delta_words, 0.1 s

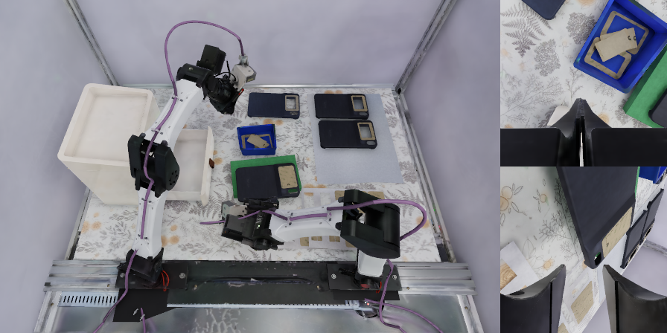R 54 882 380, 3 61 79, 9 -79 61, 40. L -69 776 668, 49 79 36, 57 2 -82, 0. Camera 951, -1 86 51, 100 1 0

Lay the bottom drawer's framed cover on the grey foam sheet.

R left 5 down 7 away 4 tipaway 8 ccw 5 tipright 2 close 1 L right 0 tipaway 0
